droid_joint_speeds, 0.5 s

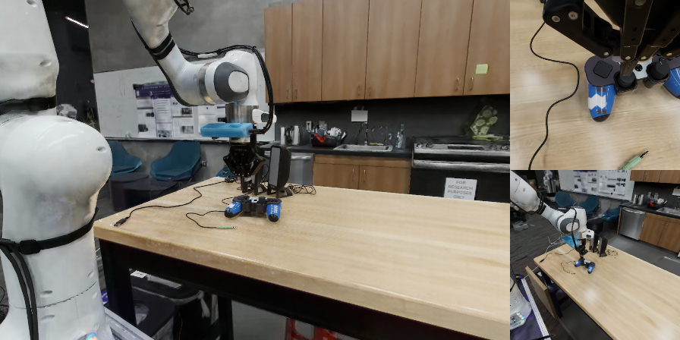R joints -1 -8 0 -140 1 133 -2, 465 -11 84, -1 0 -100, 0 -100 0, 0. Camera -164 -472 286, 81 55 -20, 55 -83 -3

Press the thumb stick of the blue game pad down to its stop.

[-0.01, 0.00, 0.01, 0.00, 0.00, 0.00, 0.00, 1.00]
